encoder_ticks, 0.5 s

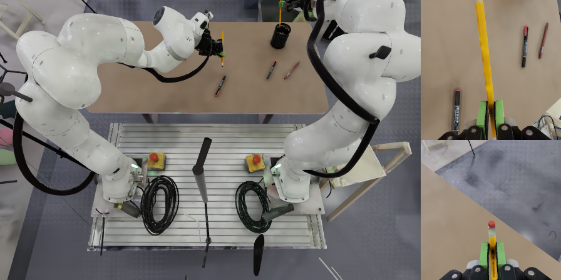R joints -1 7 -3 -115 76 140 -100, 703 -353 235, 60 58 -55, 69 -72 -2, 6. L joints -33 5 -11 -124 -60 158 15, 472 -68 162, 18 -66 -73, -17 -75 64, 6. Camera -254 -18 960, 36 0 -93, 0 -100 0
2033,2124,2017,740,2909,3637,913,6,1676,2106,1926,633,1366,3844,2220,6

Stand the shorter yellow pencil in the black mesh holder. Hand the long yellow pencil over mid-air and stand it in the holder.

2021,2142,2014,760,2953,3611,860,0,1671,2112,1925,654,1387,3846,2195,0
